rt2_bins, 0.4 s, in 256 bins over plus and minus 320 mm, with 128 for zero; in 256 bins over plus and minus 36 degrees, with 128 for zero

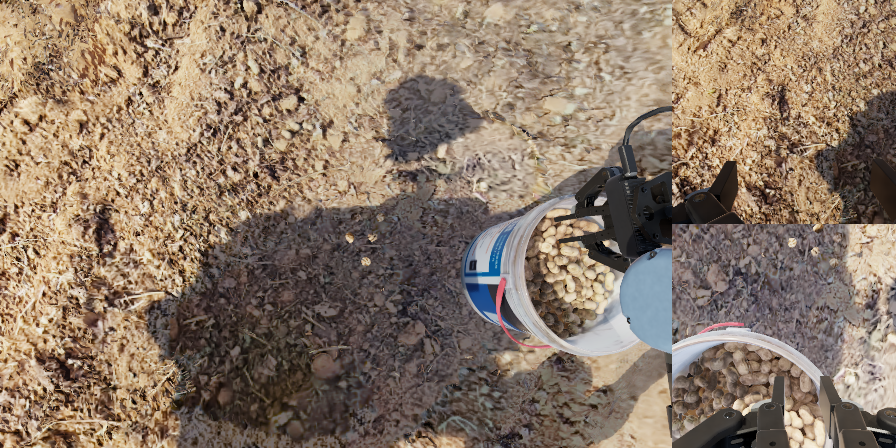R 522 -398 336, -3 18 -98, 99 14 0, 25. L 372 338 461, 46 -1 -89, 1 -100 2, 88. Camera 456 7 868, 13 -14 -98, -2 -99 14

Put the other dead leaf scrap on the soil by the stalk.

0 123 103 144 131 128 126 183 128 128 128 128 128 128 0
